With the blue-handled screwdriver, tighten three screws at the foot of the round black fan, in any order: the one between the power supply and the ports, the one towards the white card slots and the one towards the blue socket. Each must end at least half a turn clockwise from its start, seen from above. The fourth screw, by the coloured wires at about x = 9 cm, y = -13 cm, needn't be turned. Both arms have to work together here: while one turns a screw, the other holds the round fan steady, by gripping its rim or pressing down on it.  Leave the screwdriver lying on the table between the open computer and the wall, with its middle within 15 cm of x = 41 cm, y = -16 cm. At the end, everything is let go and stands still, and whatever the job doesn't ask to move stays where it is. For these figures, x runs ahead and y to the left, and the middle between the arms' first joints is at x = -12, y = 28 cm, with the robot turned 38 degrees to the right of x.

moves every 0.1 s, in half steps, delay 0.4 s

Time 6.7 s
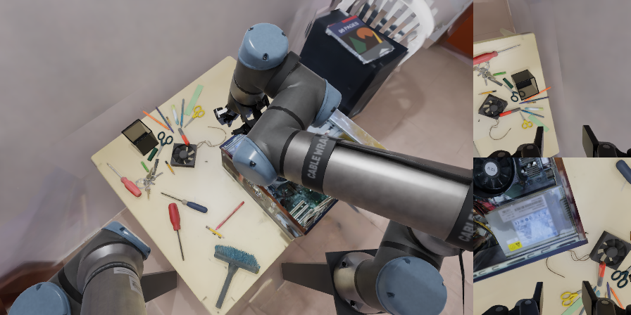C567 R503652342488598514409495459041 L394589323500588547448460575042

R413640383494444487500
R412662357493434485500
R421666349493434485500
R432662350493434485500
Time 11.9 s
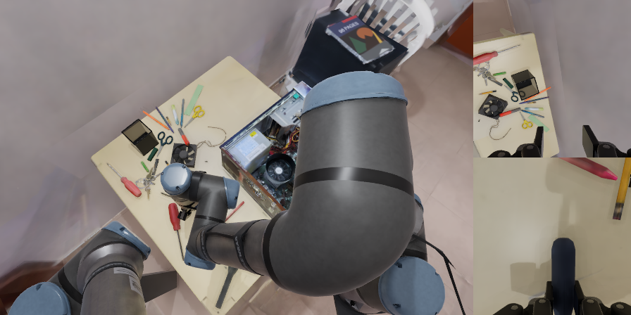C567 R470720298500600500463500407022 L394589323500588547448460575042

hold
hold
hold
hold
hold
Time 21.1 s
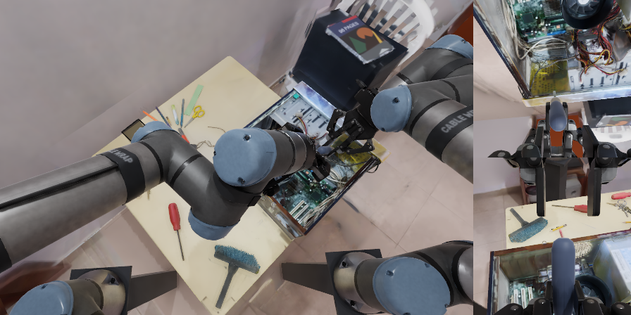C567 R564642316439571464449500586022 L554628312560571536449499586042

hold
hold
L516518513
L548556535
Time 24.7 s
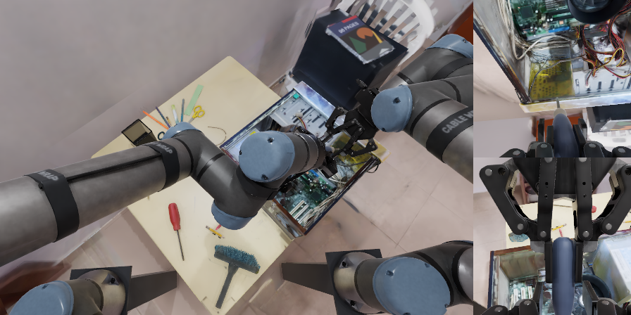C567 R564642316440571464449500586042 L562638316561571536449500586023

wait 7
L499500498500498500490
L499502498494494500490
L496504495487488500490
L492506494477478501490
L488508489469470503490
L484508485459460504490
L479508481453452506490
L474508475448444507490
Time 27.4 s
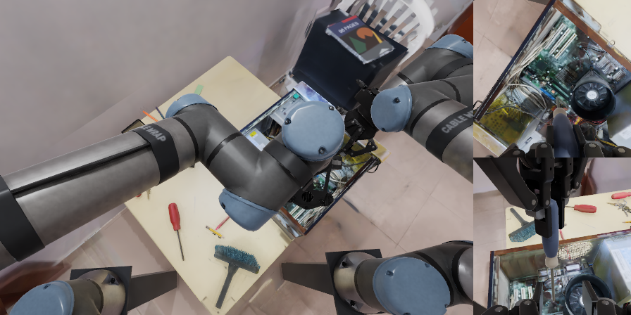C567 R564642316440571464449500586042 L549640304526595519404524513023

L456478467487456516490
L466482476491468511490
L479488484495480507490
L487492490498490504490
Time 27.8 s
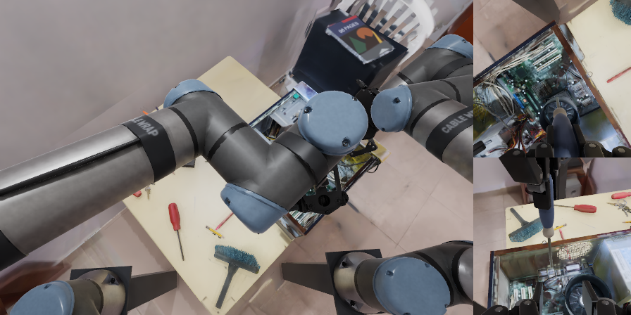C567 R564642316440571464449500586042 L542637298512598512403514482023

L493494495
L496496498
hold
hold
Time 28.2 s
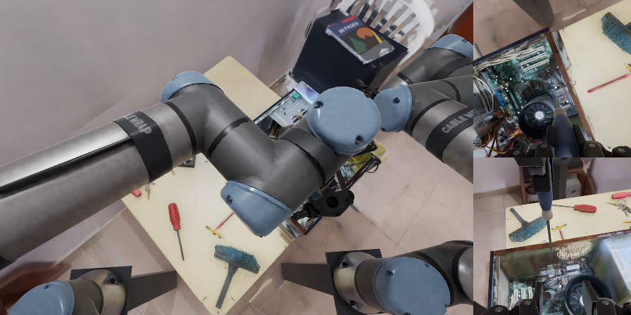C567 R564642316440571464449500586042 L537635295505599509406508467023

hold
hold
hold
hold
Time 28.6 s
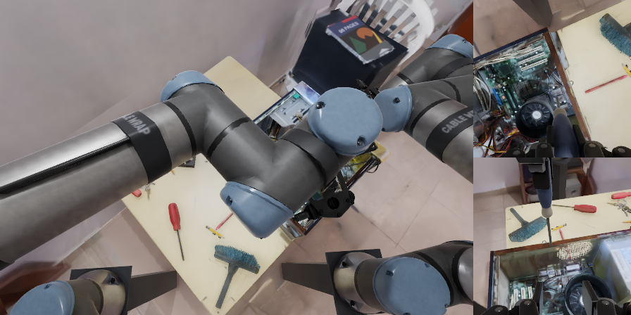C567 R564642316440571464449500586042 L537635295505599510406508466023

hold
R498504501
R495516507501502502500
R488534513
R481558521504504505500
R474580525504504505500
R468598527506506508500
R464612526506506508500
R462622520508508509500
R459626511508508512500
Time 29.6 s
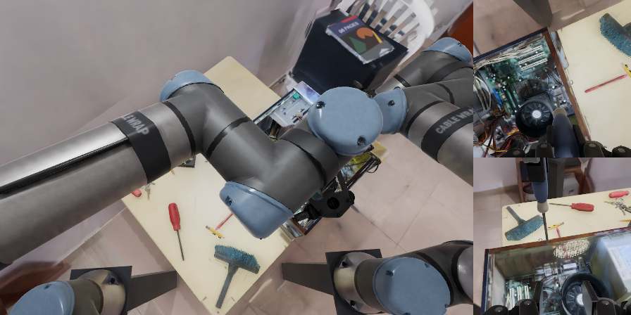C567 R563645318439571465450499586042 L537634295505599510406508466023

R462626501508508512500
R462620490508508512500
R467612480508508512500
R470600471506506513500
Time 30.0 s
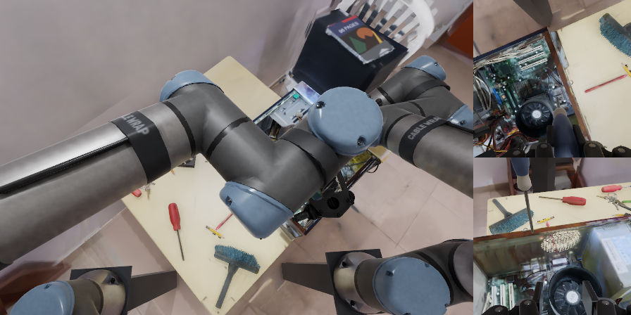C567 R559658321436570469452495588042 L537634295505599510406508466023

R474588464506506513500
R477574461505506512500
R483560462503504510500
R487544466504504507500
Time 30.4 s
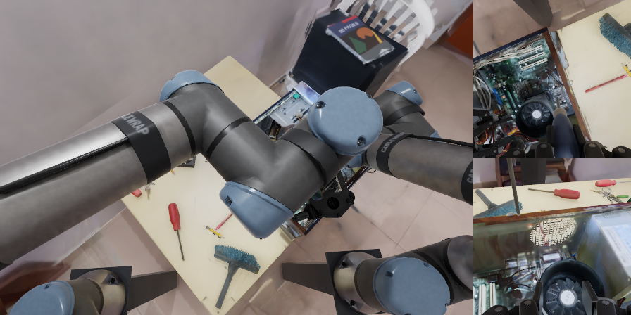C567 R554672321431568474456489589042 L537634295505599510406508466023

R491532474502502506500
R494520481
R497512487
R498506491
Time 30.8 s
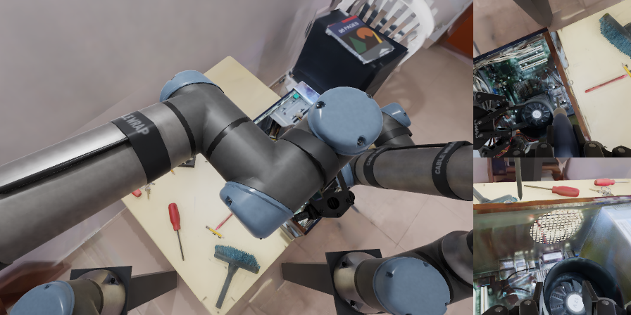C567 R551682317427565477458485590042 L537634295505599510406508466023

R498504494
R499502496
hold
hold
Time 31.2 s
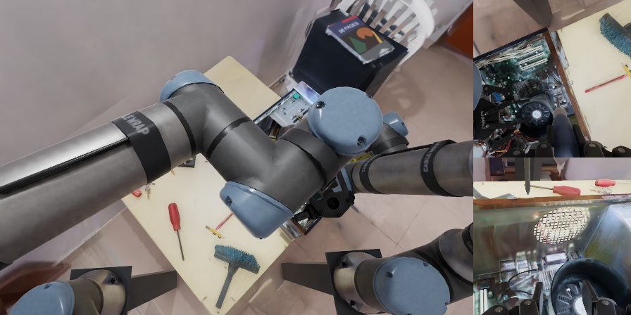C567 R551685315426564479459483590042 L537634295505599510406508466023

hold
hold
hold
R500514500
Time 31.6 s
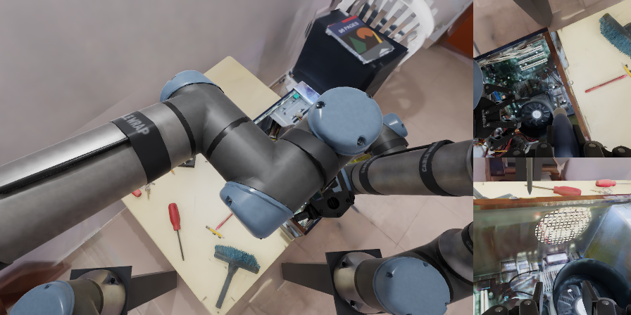C567 R550685314426563478459483590042 L537634295505599510406508466023

R498542501
R498554501
R498548501
R500534500
R500520500
R500510500
R500506500
hold
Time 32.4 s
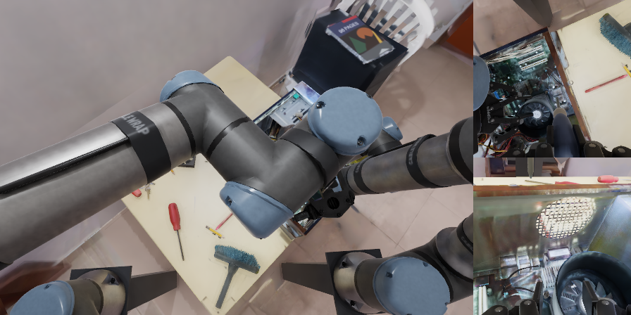C567 R550690314426563478459483590042 L537634295505599510406508466023

hold
hold
hold
hold
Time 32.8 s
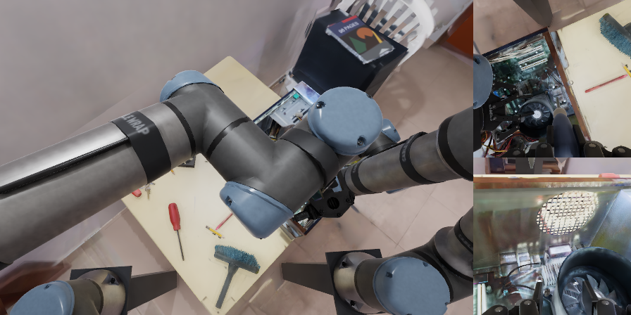C567 R550692314426563478459483590042 L537634295505599510406508466023

R500498500500498500460
R500498500500498500460
R500498500500498500460
hold
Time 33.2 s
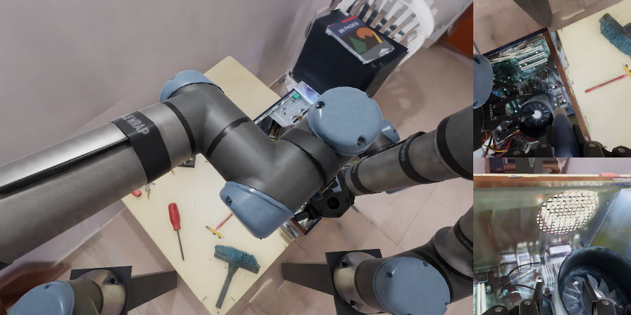C567 R550692314426563478459483590042 L537634295505599510406508466023

R500498503500500500474
R500500500500500500486
R500500500500500500486
R500500500500500500486
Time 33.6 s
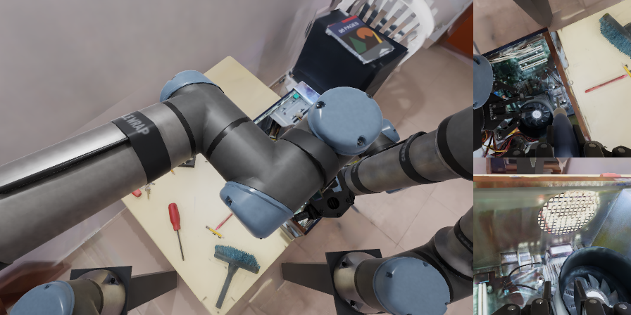C567 R550692314426563478459483590019 L537634295505599510406508466023

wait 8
L506522510
L520580533
L532654559
L536718579499498498490
L527690566
L521698561
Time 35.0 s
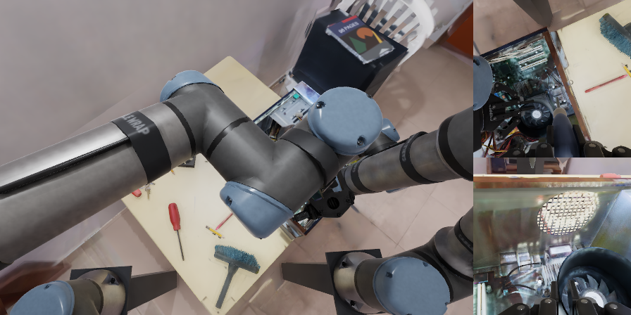C567 R550692314426563478459483589013 L537635295505599510406508466023

L511664546
L506620532
L503578519
L501542510
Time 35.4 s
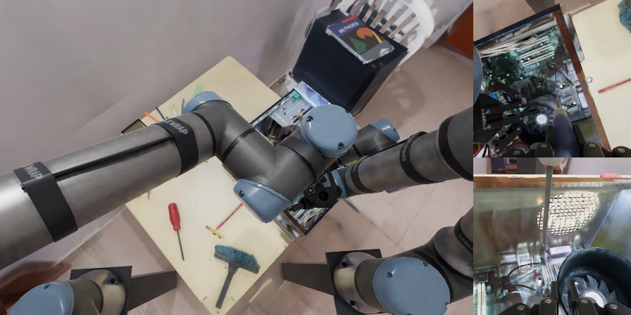C567 R550692314426563478459483589013 L541655303505599510407508465023

L500522503
L500510500
hold
L500494497
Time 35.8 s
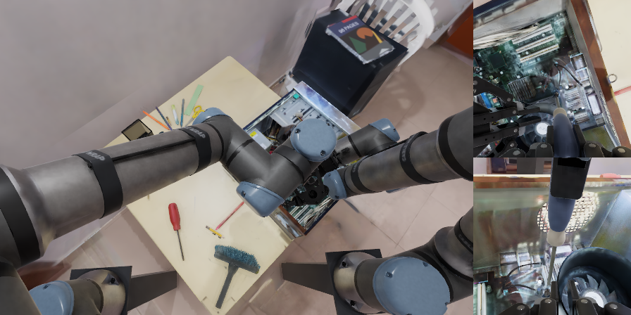C567 R550692314426563478459483589013 L542671307505599509407508465023

L502492499
L502492499
L502492499
L502492499
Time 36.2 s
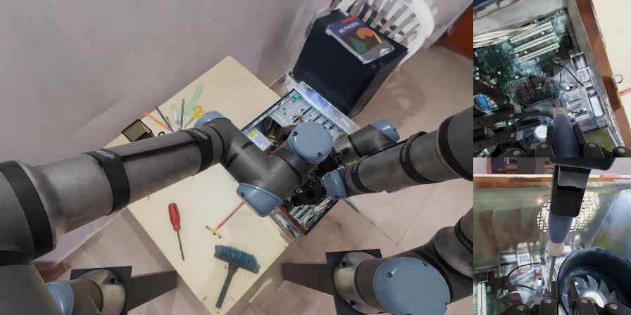C567 R550692314426563478459483589013 L542674308505599509407508465023

L501494502
L500496500
hold
hold
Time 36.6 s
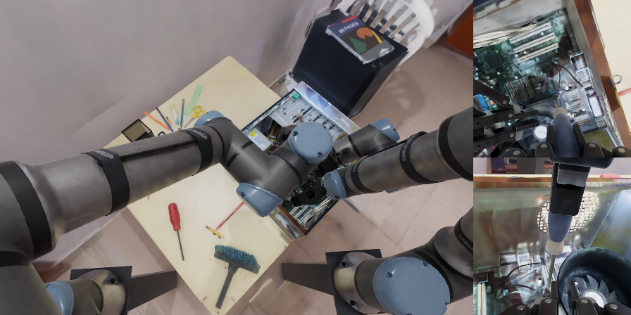C567 R550692314426563478459483589013 L542674308505599509407508465023

hold
hold
hold
L500504500
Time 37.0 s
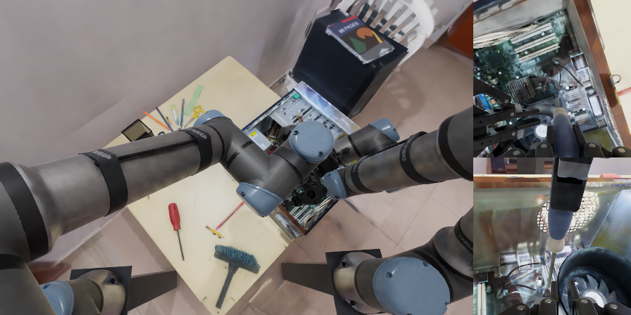C567 R550692314426563478459483589013 L542673308505599509407508465023

L500506500
L500508500
L500510500
L500512500
L500512500
L500510500
L500508500
L500506500
L500504500
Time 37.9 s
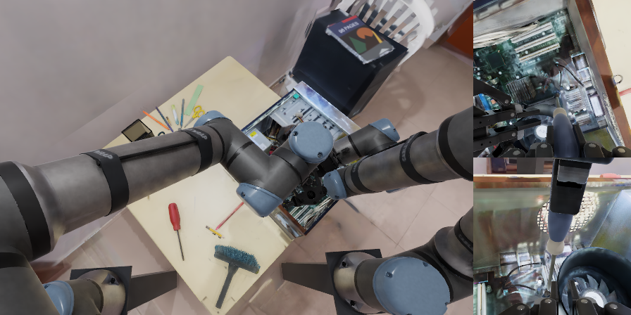C567 R550692314426563478459483589013 L542674308505599509407508465023

hold
hold
hold
hold
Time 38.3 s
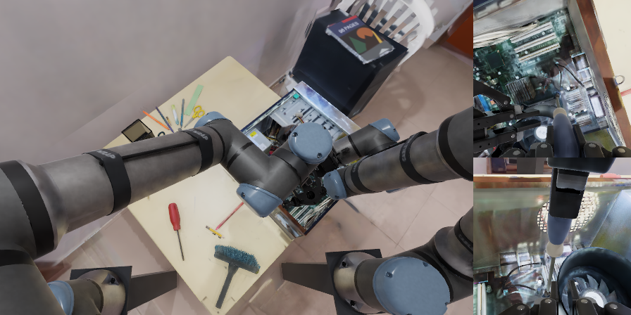C567 R550692314426563478459483589013 L542675308505599509407508465023

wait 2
L499502498
hold
L499504498
L499506498
L499506498
L499508498
L499508498
L499510498
L499508498
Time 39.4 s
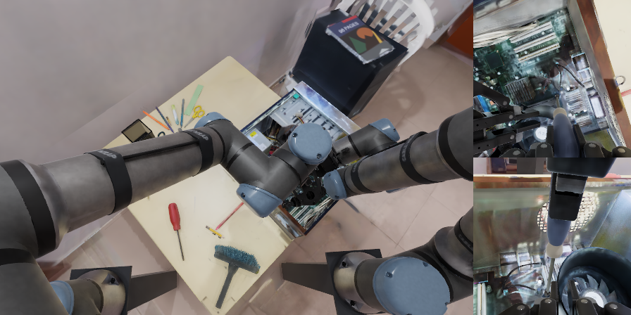C567 R550692314426563478459483589013 L542675308505599509407508465023

L497508497
L497508497
L497506497
L497506497
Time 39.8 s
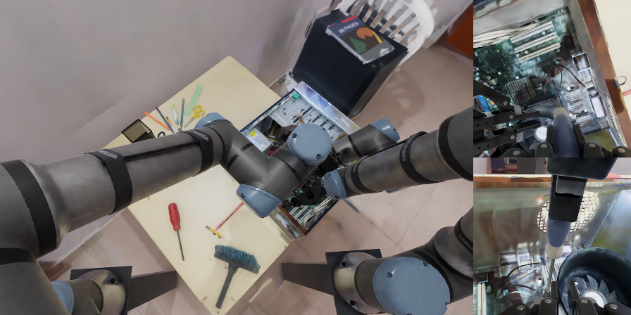C567 R550692314426563478459483589013 L542675308506599510407509465023

L497506497
L497506497
L497506497
L496506498
L496506498
L496506498
L497506497
L497506497
L497500497
L497496497
L497496497
L496496498
L499496498
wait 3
